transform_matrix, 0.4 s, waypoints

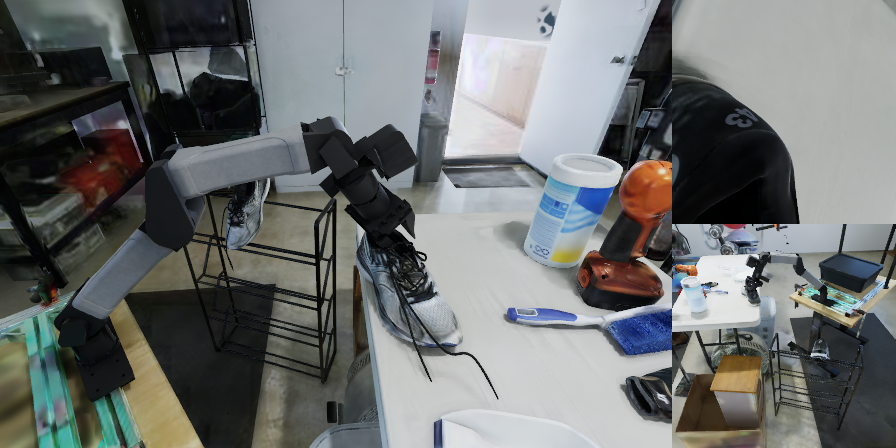R 498 -318 92, 61 4 -79, 77 -26 58, 33. Camera 70 -602 448, 57 63 -53, 73 -68 -2
matrix: 0.183 0.771 0.610 0.498 0.966 -0.257 0.036 -0.318 0.185 0.583 -0.791 0.092; gripper: 0.033

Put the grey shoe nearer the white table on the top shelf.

matrix: 0.202 0.776 0.597 0.507 0.959 -0.280 0.039 -0.318 0.198 0.565 -0.801 0.071; gripper: 0.032
